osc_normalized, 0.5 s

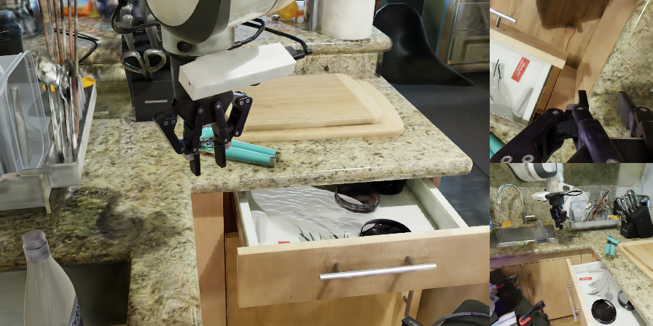R 462 31 146, 1 -5 -100, 22 97 -4, 32. Camera -43 433 502, 64 -60 -49, -68 -73 0

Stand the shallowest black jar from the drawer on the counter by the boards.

[-0.179, -0.859, -0.165, -0.014, -0.059, -0.285, 0.25]
